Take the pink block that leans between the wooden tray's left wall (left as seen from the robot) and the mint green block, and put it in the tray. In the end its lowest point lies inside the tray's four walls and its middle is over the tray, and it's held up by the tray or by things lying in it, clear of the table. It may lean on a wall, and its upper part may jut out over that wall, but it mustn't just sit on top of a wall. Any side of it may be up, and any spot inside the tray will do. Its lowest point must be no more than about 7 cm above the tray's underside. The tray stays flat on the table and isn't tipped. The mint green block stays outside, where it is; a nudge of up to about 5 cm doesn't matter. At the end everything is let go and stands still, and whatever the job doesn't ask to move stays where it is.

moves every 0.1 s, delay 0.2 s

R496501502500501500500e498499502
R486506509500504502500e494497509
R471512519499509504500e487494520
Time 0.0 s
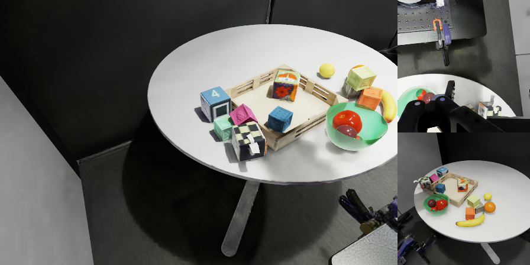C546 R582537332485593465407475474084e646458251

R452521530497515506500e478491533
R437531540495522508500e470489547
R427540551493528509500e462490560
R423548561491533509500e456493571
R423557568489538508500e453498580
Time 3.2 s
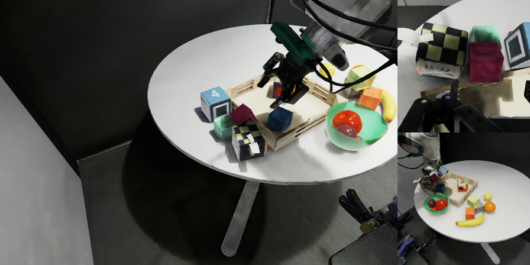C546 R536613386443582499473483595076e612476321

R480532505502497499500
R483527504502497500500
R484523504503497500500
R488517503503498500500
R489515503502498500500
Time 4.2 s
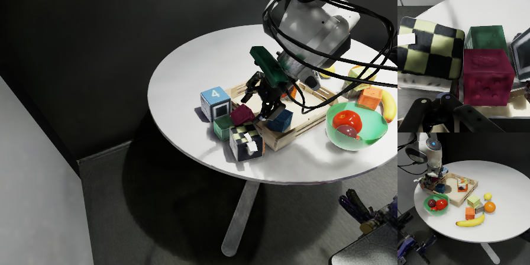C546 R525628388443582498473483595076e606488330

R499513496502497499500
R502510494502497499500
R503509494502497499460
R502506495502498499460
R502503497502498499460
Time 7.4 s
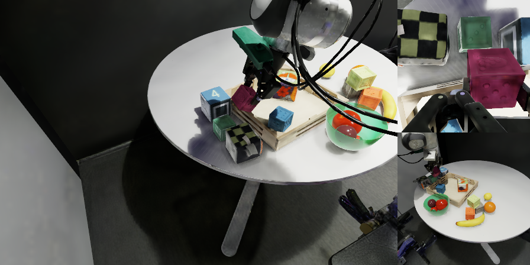C546 R528615393469595504467486593052e596481316

R512509540501503478490
R507510535501502481490
R505518538502502479490
R505525539502502477490
R503523534502502480490
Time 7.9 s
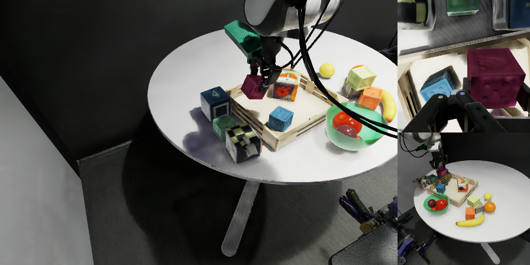C546 R535613403493600506468492594052e589484314

R501531532503502479490
R501535527503502479490
R500532523503502480490
R498532519502501486490
R497528516502501491490
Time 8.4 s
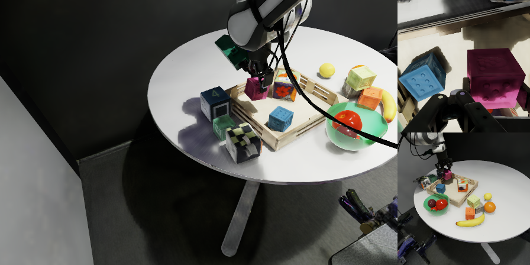C546 R539622411515599507468498595052e581497317

R498524513501501494490
R500519511501501495490
R499514508500501496490
R498512506500501497490
R498511505
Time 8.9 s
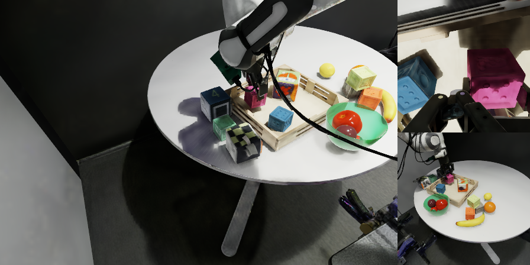C546 R539631414523597509468499595052e576508319

R498511504
R498511503
R497511502
R496510502
R495508502
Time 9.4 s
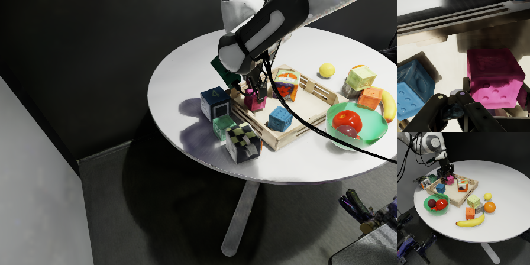C546 R539634414524597509468499595052e575510319

R495507502
R495505502
R495505502
R494505503
R495505503
R496504502
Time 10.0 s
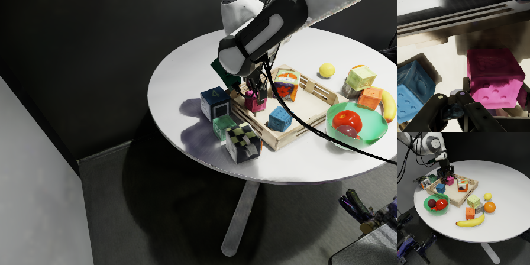C546 R539635414525597509468499595052e575511320

R499503502
R501501502
hold
hold
hold
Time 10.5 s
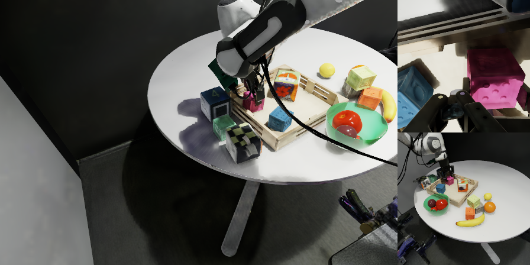C546 R538636415525596509469499595052e575513321

hold
R500501498
R500501498
R500501498500500500520
R500501498500500500520
R500501498500500500520
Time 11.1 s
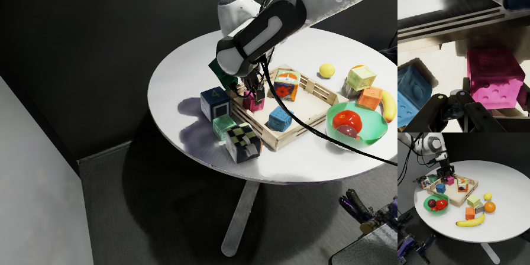C546 R538636415525596509469499595052e576513321

R500500498500500500514
R499498499500500500505
R499497500
R499497500
R499497500
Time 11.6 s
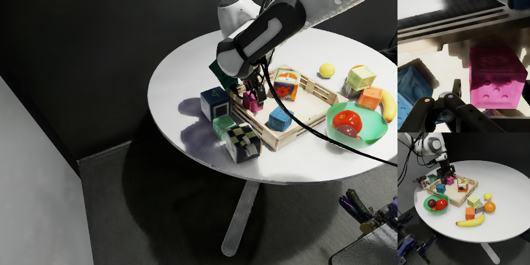C546 R538637415526596509469500595072e575514321

R499497500
R500497500
R500498500
R501498500
R500488499
R499478499
R496462497
R495449495
R496446493
R498448492
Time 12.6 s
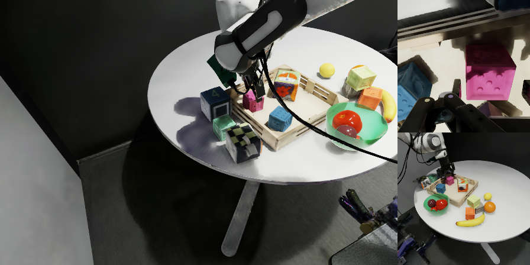C546 R536631416525596509469499595072e576511320

R502466492
R505483493
R507496494
R507503495
R507503495
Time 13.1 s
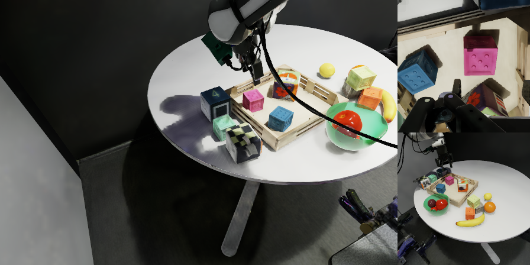C546 R534616415524597509470499595072e577503317

R505502496
R503501497
R502499499
R501498500
R500498501
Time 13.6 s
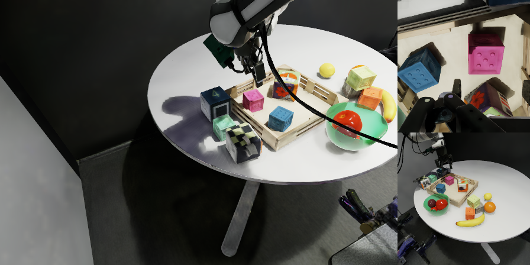C546 R535617414526596508470500595072e577503317

hold
hold
hold
hold
R499501501
